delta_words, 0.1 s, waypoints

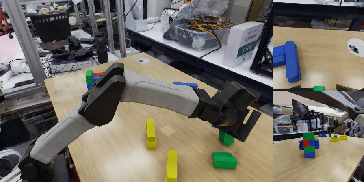R 307 454 421, 67 55 49, 60 -3 -80, 74. Camera 514, -3 55 83, 100 5 0

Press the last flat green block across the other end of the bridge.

R left 2 down 16 away 2 tipleft 2 close 1
